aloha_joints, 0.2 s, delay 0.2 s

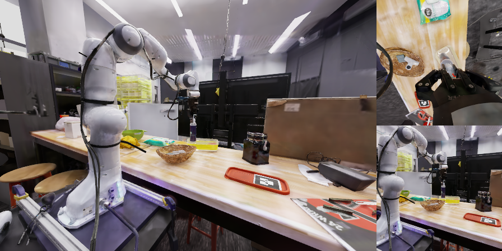R joints -10 1 -6 -113 0 116 84, 545 -161 217, 1 0 -100, 98 -18 1, 27. Camera -294 -534 306, 89 44 -13, 44 -90 1
[-0.177, 0.026, -0.110, -1.968, 0.000, 2.022, 1.460, 0.31]

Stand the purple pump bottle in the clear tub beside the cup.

[-0.172, 0.065, -0.106, -2.001, 0.001, 2.090, 1.471, 0.00]
